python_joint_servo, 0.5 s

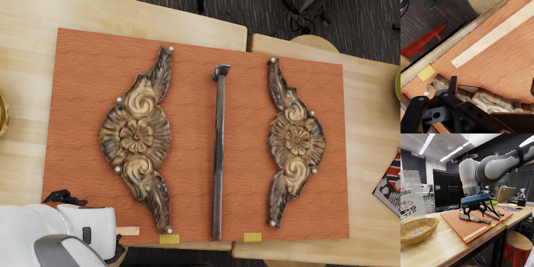R joints 42 -11 -3 -127 -11 103 88, 362 239 115, -6 -28 -96, 70 67 -24, 89. Camera 449 193 732, 12 -24 -96, -5 -97 24
arm.servo_j([0.741, -0.197, -0.049, -2.209, -0.200, 1.792, 1.535])
arm.gripper.move(0.089)

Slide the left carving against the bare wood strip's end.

arm.servo_j([0.733, -0.258, -0.166, -2.274, -0.132, 1.834, 0.966])
